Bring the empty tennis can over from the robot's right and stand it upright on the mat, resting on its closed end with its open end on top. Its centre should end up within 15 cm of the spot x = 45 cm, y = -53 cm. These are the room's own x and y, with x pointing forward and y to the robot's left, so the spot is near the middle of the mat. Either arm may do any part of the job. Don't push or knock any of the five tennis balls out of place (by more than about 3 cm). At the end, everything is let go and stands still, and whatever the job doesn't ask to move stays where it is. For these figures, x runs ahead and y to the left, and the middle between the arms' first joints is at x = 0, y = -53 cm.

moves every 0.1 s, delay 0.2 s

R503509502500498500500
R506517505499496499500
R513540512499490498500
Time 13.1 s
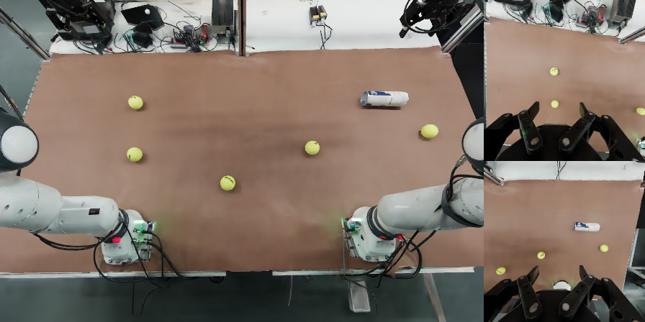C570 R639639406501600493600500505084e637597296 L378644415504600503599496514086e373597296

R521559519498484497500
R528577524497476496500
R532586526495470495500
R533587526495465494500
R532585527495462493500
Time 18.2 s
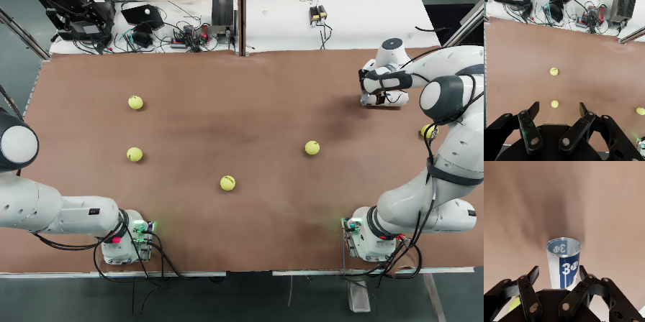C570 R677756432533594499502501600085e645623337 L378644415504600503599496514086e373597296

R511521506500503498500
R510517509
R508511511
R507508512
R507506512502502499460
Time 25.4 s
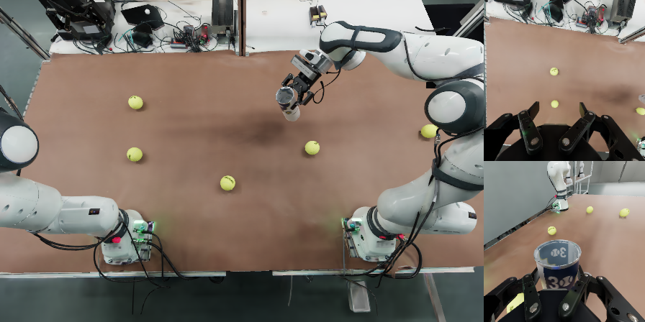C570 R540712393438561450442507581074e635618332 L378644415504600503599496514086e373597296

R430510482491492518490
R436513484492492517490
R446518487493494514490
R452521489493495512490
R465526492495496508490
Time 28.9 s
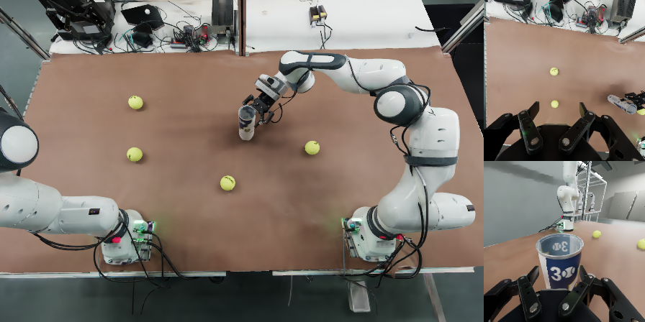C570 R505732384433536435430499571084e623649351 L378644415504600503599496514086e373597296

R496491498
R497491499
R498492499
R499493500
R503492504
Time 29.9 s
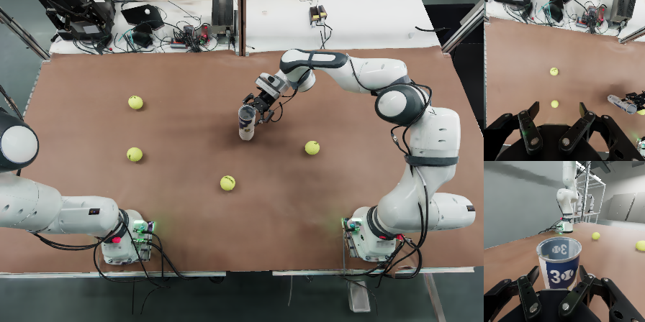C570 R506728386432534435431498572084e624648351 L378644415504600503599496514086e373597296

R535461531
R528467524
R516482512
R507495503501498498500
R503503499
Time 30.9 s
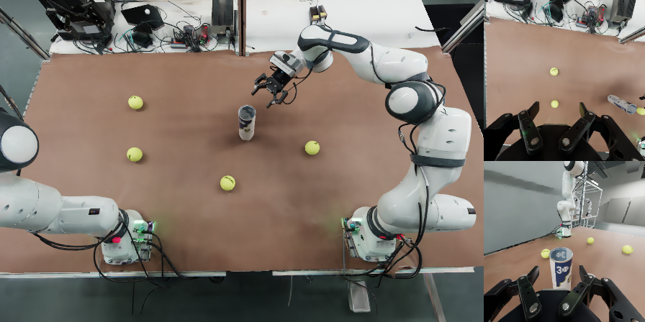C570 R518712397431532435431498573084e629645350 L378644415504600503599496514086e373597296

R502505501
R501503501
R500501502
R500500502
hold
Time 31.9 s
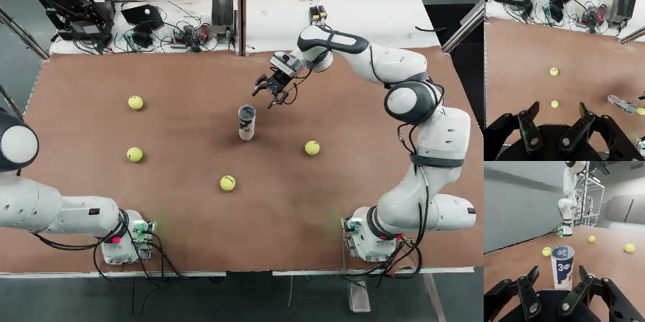C570 R519713397432534435430499572084e629645350 L378644415504600503599496514086e373597296

hold
hold
hold
hold
hold
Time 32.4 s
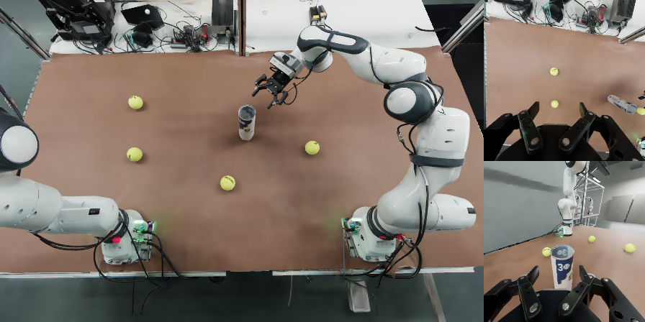C570 R518713397432534435430499572084e629645350 L378644415504600503599496514086e373597296

hold
hold
hold
hold
hold
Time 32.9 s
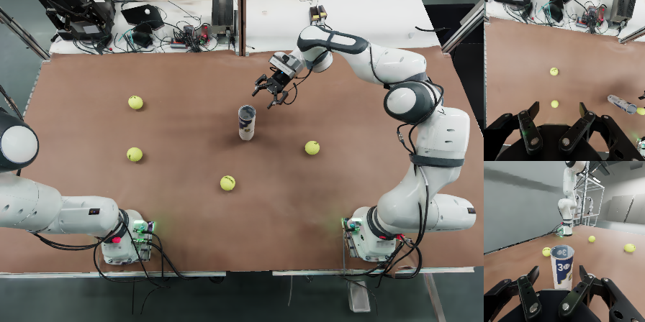C570 R518713397432534435430499572084e629645350 L378644415504600503599496514086e373597296

hold
hold
hold
hold
hold
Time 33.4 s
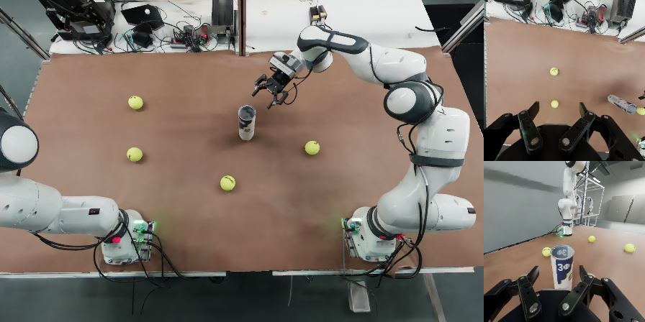C570 R518713397432534435430499572084e629645350 L378644415504600503599496514086e373597296

done
